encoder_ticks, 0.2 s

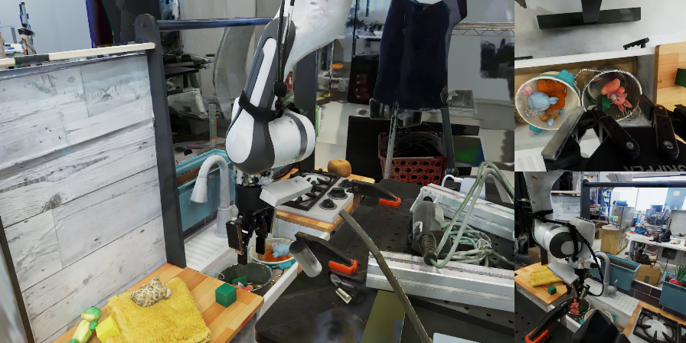R joints -2 55 3 -114 11 166 -9, 527 29 139, -6 11 -99, 5 99 11, 62. Camera 80 676 646, 52 -77 -37, -83 -56 0
2025,2673,2088,745,2178,3935,1950,62

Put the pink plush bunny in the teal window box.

2014,2717,2093,806,2173,3910,1935,62
